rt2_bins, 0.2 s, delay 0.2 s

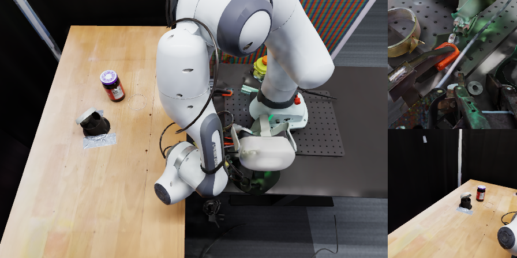R 142 189 1, -59 -59 -54, -71 71 0, 29. Camera 248 536 884, 3 -45 -89, -100 -8 0

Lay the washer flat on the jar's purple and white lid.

0 128 129 128 128 128 128 255
